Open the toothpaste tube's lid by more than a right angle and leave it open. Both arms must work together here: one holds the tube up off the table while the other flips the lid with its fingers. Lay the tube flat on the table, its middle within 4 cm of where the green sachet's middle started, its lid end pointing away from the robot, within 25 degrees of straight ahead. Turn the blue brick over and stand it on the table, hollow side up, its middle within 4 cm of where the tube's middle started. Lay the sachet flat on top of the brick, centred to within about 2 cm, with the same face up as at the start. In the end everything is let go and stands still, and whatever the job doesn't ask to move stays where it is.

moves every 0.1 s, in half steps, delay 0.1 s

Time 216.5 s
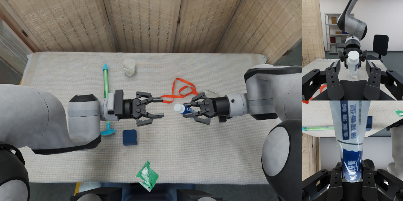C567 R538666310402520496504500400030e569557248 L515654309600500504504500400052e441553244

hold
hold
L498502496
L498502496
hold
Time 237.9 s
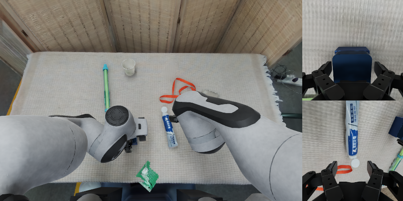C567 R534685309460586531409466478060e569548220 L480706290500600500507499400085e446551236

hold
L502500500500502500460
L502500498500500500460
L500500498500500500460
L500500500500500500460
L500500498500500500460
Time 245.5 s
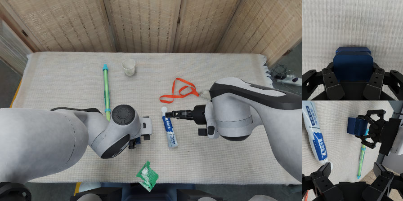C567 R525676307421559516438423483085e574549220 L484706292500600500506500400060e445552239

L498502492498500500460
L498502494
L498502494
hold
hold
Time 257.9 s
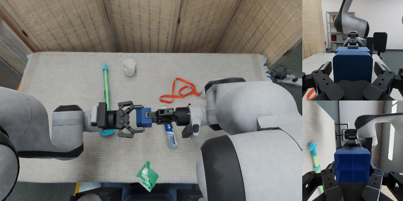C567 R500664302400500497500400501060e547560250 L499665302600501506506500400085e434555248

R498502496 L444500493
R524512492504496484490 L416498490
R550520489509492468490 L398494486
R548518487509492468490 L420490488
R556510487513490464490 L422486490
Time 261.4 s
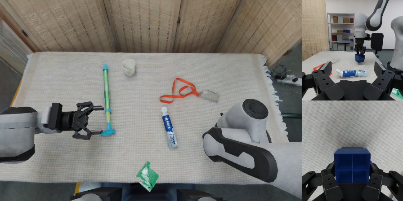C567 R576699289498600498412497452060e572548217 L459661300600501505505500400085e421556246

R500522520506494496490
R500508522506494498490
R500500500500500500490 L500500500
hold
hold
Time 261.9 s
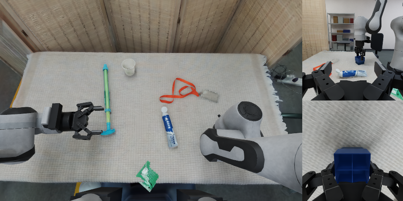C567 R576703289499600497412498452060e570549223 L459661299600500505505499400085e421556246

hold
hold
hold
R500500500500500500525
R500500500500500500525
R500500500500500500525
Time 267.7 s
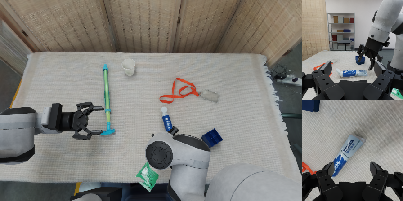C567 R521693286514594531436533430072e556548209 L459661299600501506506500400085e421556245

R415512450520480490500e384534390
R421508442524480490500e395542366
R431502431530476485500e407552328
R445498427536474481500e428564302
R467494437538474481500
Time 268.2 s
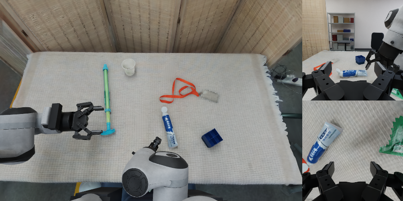C567 R504697274513592538446539425072e543551199 L459661299600501506506500400085e421556245

R485488448540474481500
R489486448538476485500
R489486450534482489500
R491490440534480489500
R495490434534478487500
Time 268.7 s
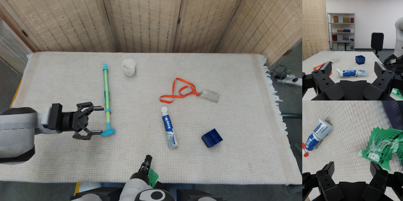C567 R499698259515582556465557426072e540561172 L459661299600501506506500400085e421556245

R499490444530480491500
R505494444532478491500
R509496448530480493500e590580390
R511498450530482493500
R505494472524486496500
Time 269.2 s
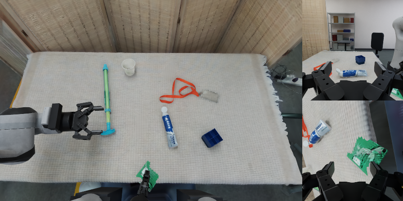C567 R500700245513571569481570431072e551570155 L459661299600501506506500400085e421556245

R502492478522486496500
R500494482516490500500e565560445
R502496478514494500500e565558449
R498496478514492498500
R494494482514490496500
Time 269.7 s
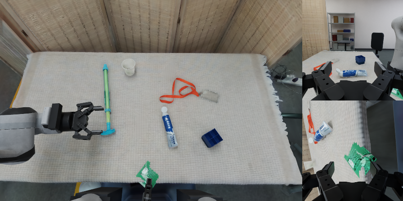C567 R503701239510564576489577437072e561577147 L459661299600501506506500400085e421556245

R492494482512490498500
R492496484508492498500e563560461
R494496482508494498500e567564461
R492494484510492498500
R486490490510490498500
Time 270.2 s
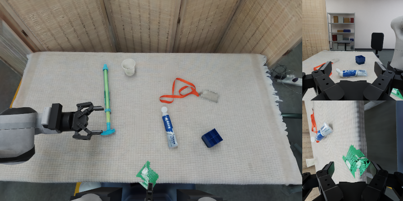C567 R504702236509561579493580440072e568582143 L459661299600501506506500400085e421556245

R486492496506492500500
R488494498e528536483
R492496500e522530484
R492496498
R490494498
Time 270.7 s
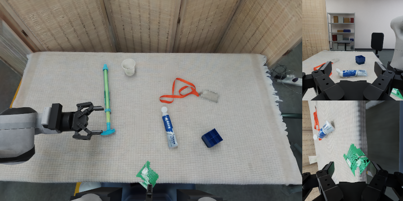C567 R503702235507558581494581442072e572586140 L459661299600501506506500400085e421556245

R490494498
R492496498
R496498500
hold
hold
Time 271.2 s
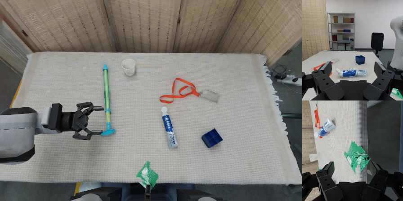C567 R502701235505557582495582443072e575589139 L459661299600501506506500400085e421556245

hold
R504502498
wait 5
R502520500
R504536504
R504546514e460540475
R500548522e455552469
R493538536
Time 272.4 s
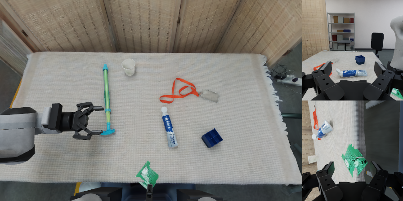C567 R504705235507559581495581442072e573591138 L459661299600501506506500400085e421556245

R487524546506498502500
R485516550506496502500e459562471
R485512550504496502500e462560475
R485508538504496502500
R483504526506496502500
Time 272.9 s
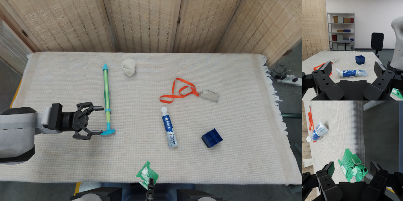C567 R505709241508560580495580440072e566597134 L459661299600501506506500400085e421556245

R484494516506496502500
R484488508504494502500
R486480508504496502500
R488472508504496502500
R488474508504496502500e530514497
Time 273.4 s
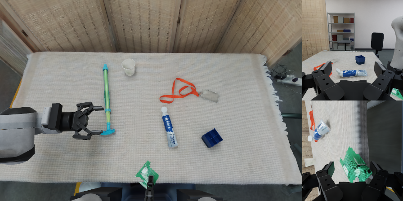C567 R504709243508559580495581441072e566600133 L459661300600501506506500400085e421556245

R494478508504496500500e528514497
R496478502506496500460
R496474496506496500460
R494472492506496502460
R494470490506496502460
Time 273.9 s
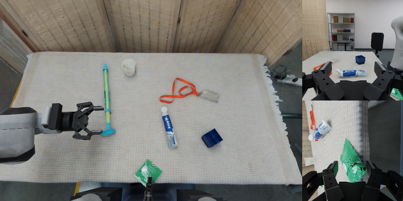C567 R504707242508560580495580440050e569600134 L459661300600501506506500400085e421556245

R494470494506496502460e560518499
R496470498506498502469e556522499
R496472502506498502478
R494474504508496502491
R494478506508496502491
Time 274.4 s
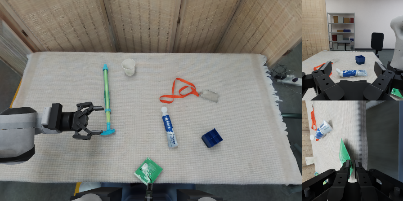C567 R504704238508560580495580440009e576600134 L459661300600501506506500400085e421556245

R494480508506498502491
R496470514506498502492
R496460518
R496452522506498502492e542518503
R498446524506498502492e546518503
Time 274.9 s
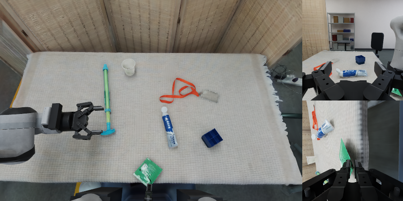C567 R503702238507560580495580440008e579600135 L459661300600501506506500400085e421556245

R498456520506498502492
R496466518508498502492
R496476514508498502492
R496482514506498502492
R496484512506498502492
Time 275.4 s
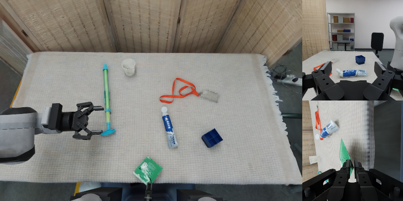C567 R503698239507560580495580441008e583601135 L459661300600501506506500400085e421556245

R498484512506498502492
R498486512
R498488508
R500492504
hold
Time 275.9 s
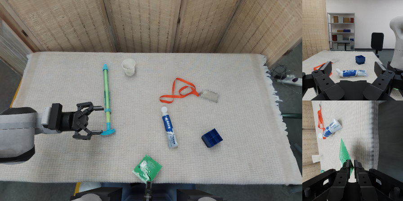C567 R503696241506558582495582443008e584602135 L459661300600501506506500400085e421556245

hold
hold
R502504500
R502504500
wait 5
R526494515500512498492
R549484529502524496492
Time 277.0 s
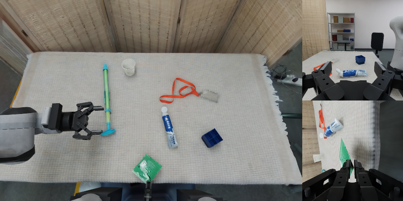C567 R503696241506557582495582443008e585603135 L459661300600501506506500400085e421556245

R547484529502522498492
R555478537504526498492
R561476541508528498492e498516494
R551480533508524500492e500520494
R555482539510528500492
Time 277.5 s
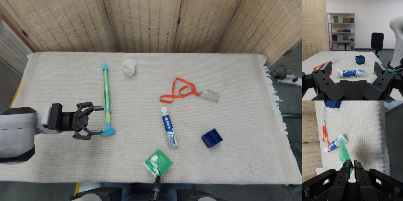C567 R514693247521556580489583445008e584603135 L459661299600501506506500400085e421556245

R559482545512532502492
R553484543512532502492
R559488549512534502492
R565494551514538502492e441544475
R563496549514536502492e441548475
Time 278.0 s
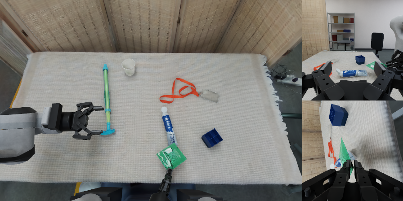C567 R525691253536554576482584449008e580604133 L459661299600501506506500400085e421556245

R567496553516536500492
R569494557518536498492
R565494553516534498492
R571496553516536498492
R575496556516538498492e392566490
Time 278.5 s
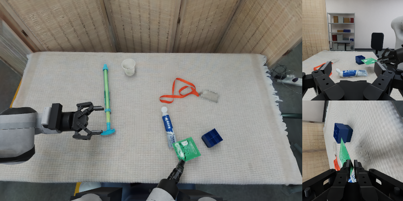C567 R539691262553550569472586458008e567609131 L459661299600501506506500400085e421556245

R567498551514534496492e400570494
R569496555514536496492
R565496555514534494492
R559498551512532494492
R537502541510522494492
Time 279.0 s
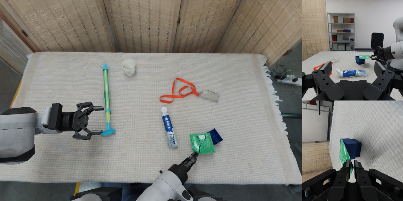C567 R553691270568547557464588470008e549616131 L459661299600501506506500400085e421556245

R529502537508518494492e424570516
R521504534508514494492e438566517
R521502532508512494492
R521500530508510494492
R519500526506510494492
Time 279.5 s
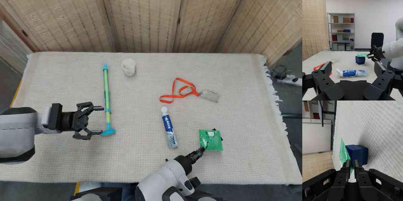C567 R560691274575545549461589477008e535623134 L459661299600501506506500400085e421556245

R516502524506508494492
R514502522506508494492
R512504522506508494492
R512504522506508494492
R510504522504506494492e460524521
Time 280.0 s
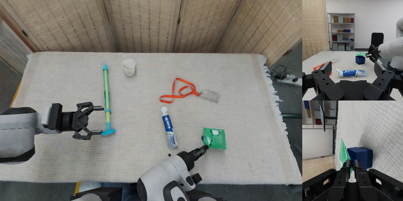C567 R564691276578543545461590481008e529627136 L459661299600501506506500400085e421556245

R506504518504502496492e468520517
R502502516
R498502514504498496492
R496502514504498496492
R496502512504498496492
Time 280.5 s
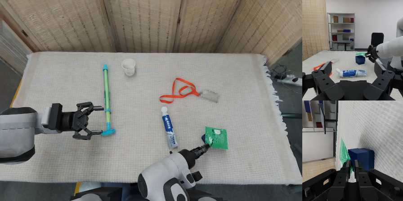C567 R565691277579543543460590483008e525628138 L459661299600501506506500400085e421556245

R496500512504498496492
R498500510
R500498508
R500498504
hold
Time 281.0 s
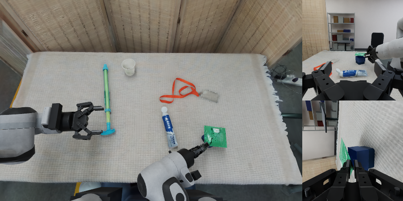C567 R565691279580541544462591483008e524630138 L459661299600501506506500400085e421556245

hold
hold
hold
hold
hold
hold
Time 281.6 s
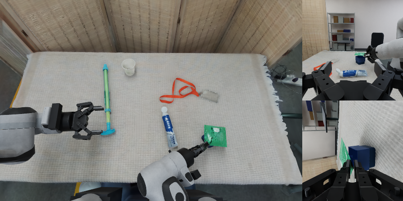C567 R565691279580541545462591484008e524631139 L459661299600501506506500400085e421556245

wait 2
R500514496
R500528494
R500536494
R502540496
R502532500
R502522502
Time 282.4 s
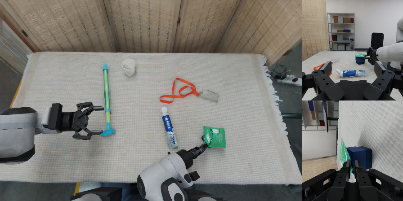C567 R565695278580539545465592484008e524631139 L459661299600501506506500400085e421556245

R502514502498502506492
R500510502498502506492
R500510502498500506518
R498510502498500506518
R500510500498500506518
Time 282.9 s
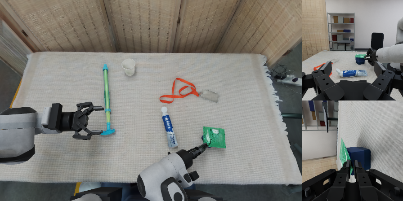C567 R565696279580539545464592485012e523632139 L459661299600501506506500400085e421556245

R500508500498500504509
R502506498e490490506
R500504498e492490504
R500504496
R500502494
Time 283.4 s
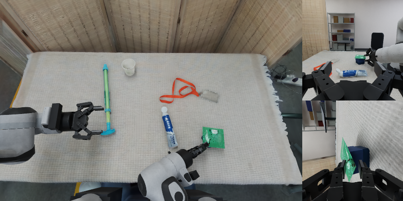C567 R565696279580540545462592485026e522632140 L459661299600501506506500400085e421556245

R500502494
R500502494
R500500496
hold
R502496498
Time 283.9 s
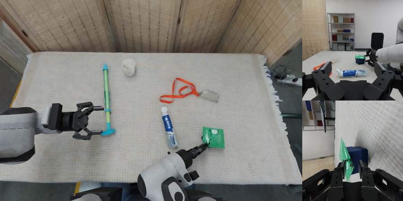C567 R564697279579541545462591484026e521631140 L459661300600501506506500400085e421556245

R482494488
R458492475
R441476467
R429460459
R435430459504502498525
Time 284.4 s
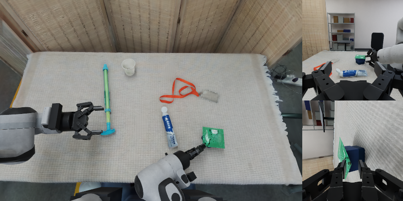C567 R560697277579542544462591482026e524629139 L459661300600501506506500400085e421556245

R447404463504502498525
R461384469506502498540
R472374475506502498540
R488404484506502496535e554484479
R496436490504502496523e536494487
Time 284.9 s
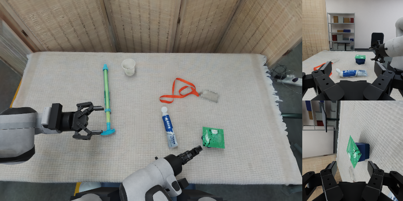C567 R551682272579543544461590482068e534624134 L459661300600501506506500400085e421556245

R500462494504502494511
R502476494504502494500
R500478494504500494500
R500478494504500494500
R498480494504500496500
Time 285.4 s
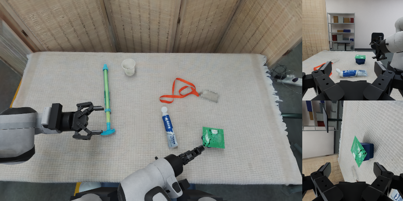C567 R551678271579543544461590482085e536622133 L459661300600501506506500400085e421556245

R496484496
R494490498
R496492500
R500494504
R502494504
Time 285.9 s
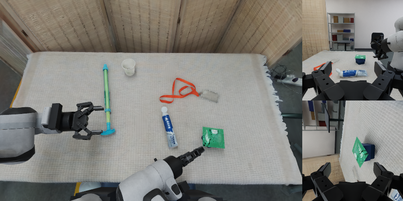C567 R550676270579542544462591482085e538622132 L459661300600501506506500400085e421556245

R502494506
R502496506
R500498504
hold
hold
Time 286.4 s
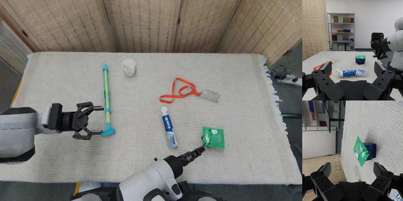C567 R551675271580541545462591484085e538623132 L459661300600501506506500400085e421556245

hold
hold
hold
hold
hold
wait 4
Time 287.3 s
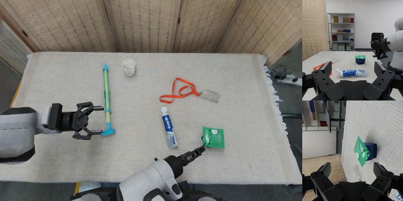C567 R551675271580540545463591484085e539623132 L459661300600501506506500400085e421556245

hold
hold
hold
hold
hold
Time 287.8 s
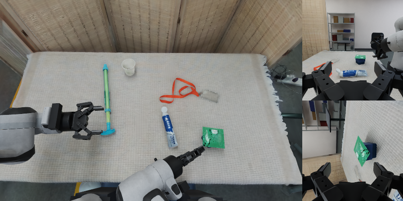C567 R550675271580540545463591484085e539623132 L459661300600501506506500400085e421556245

hold
hold
hold
hold
hold
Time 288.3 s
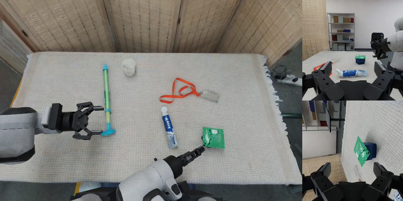C567 R551675271580540545463591484085e539623132 L459661300600501506506500400085e421556245

done
